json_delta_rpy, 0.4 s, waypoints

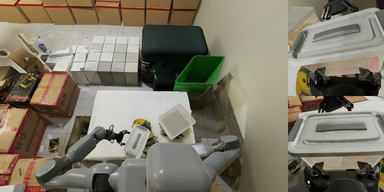R 218 35 122, 27 66 -70, 93 -36 2, 89. L 268 158 119, -1 -76 -64, -87 32 -37, 89. Camera 47 52 1307, 48 0 -88, 2 -100 2

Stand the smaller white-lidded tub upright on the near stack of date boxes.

{"right": {"position": {"x": 13.1, "y": 2.7, "z": 36.0}, "rotation": {"roll": 2.4, "pitch": 3.8, "yaw": 0.0}}, "left": {"position": {"x": 5.3, "y": -11.2, "z": 33.8}, "rotation": {"roll": 0.1, "pitch": 4.5, "yaw": -0.5}}}
